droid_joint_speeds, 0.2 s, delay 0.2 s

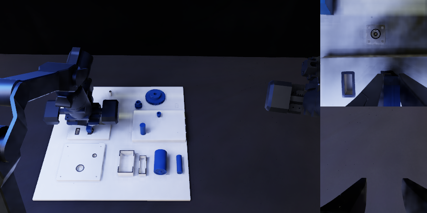R joints -8 67 57 -36 1 1, 332 -301 212, 69 -11 -71, -16 -99 0, 27. L joints -6 107 70 -39 -2 -7, 387 216 45, 25 0 -97, 2 -100 1, 9. Camera -117 2 705, 65 2 -76, 2 -100 0

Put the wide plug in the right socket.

[0.00, 0.00, 0.00, 0.00, 0.00, 0.00, 0.67, -0.01, -0.01, -0.04, 0.03, 0.01, -0.01, 0.97]
